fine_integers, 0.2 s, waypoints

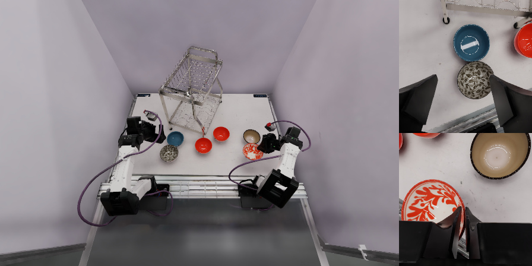R 218 -331 141, 55 45 -70, 40 -88 -25, 6. L 267 263 203, 67 -33 -67, -33 -93 14, 85. Camera -191 9 982, 52 1 -86, 0 -100 -2
21817,-33066,14057,-25497,-4163,-9434,609,26686,26296,20291,26265,-3657,11211,8540

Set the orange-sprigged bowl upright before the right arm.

23411,-37320,13143,-24310,-4877,-10282,0,26690,26296,20299,26262,-3658,11214,8540
